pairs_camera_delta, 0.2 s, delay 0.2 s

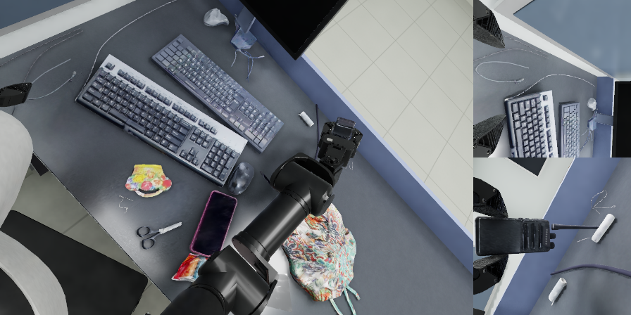R 319 -90 943, 41 -52 75, -90 -33 27, 52. L -460 -182 658, 22 -39 89, 79 61 8, 92. Camera 848, 35 -33 -88

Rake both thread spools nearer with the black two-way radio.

R: position x=-12 y=+5 z=-10 rotation rx=-1.4 ry=-1.0 rz=-0.1 grip=-41
